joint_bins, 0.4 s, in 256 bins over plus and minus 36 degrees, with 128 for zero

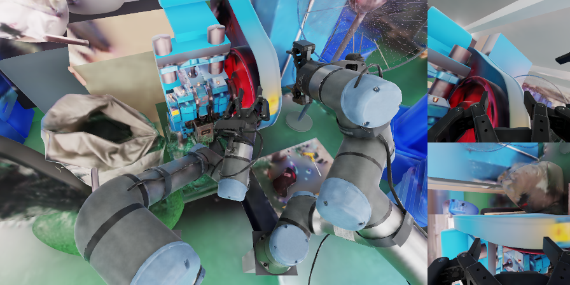R joints -34 -43 -109 -68 50 111, 394 -186 646, 86 13 -49, -47 -18 -87, 88. L joints -128 -90 -130 59 114 -21, 380 -87 574, 93 -19 31, -32 -83 46, 55. Camera -112 23 1055, 54 0 -84, 1 -100 1

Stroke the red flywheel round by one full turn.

done
